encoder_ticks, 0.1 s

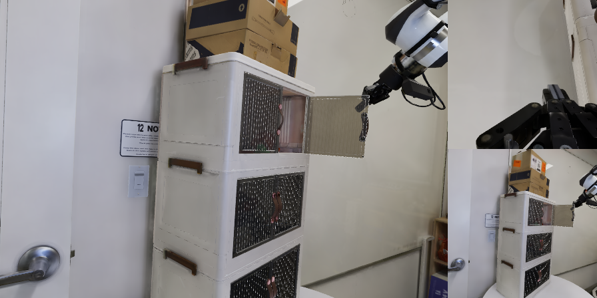R joints -20 29 -18 -76 52 139 -58, 749 -409 751, 77 -4 -64, 6 100 1, 1. Camera 237 508 613, 82 -57 -3, -56 -82 6
1825,2378,1843,1186,2639,3626,1388,1

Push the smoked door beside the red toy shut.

1892,2317,1806,1127,2517,3600,1496,0
